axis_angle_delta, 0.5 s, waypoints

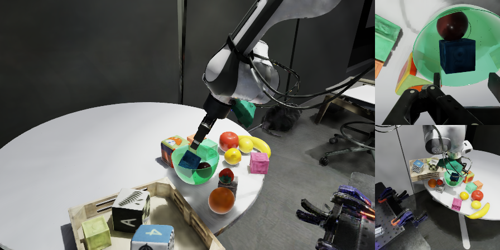R 617 -80 134, 40 14 -91, -27 96 3, 67. Camera 211 578 566, 50 -75 -44, -83 -56 0

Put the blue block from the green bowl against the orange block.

position: -2.1 -0.5 0.0; rotation: -0.86 -0.48 -0.20 2.0; gripper: 6.6
